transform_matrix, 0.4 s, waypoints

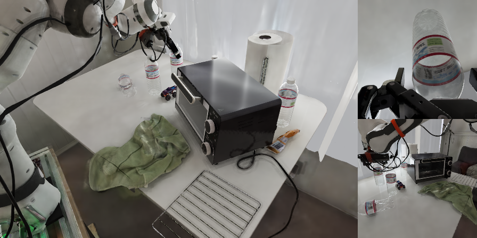R 754 357 138, 40 -11 -91, 27 96 0, 87. Camera 159 -572 608, 41 67 -62, 82 -57 -7
matrix: -0.877 0.273 0.396 0.754 0.250 0.962 -0.109 0.357 -0.410 0.003 -0.912 0.138; gripper: 0.087

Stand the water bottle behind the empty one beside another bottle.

matrix: -0.879 0.273 0.391 0.626 0.248 0.962 -0.114 0.344 -0.407 -0.004 -0.913 0.213
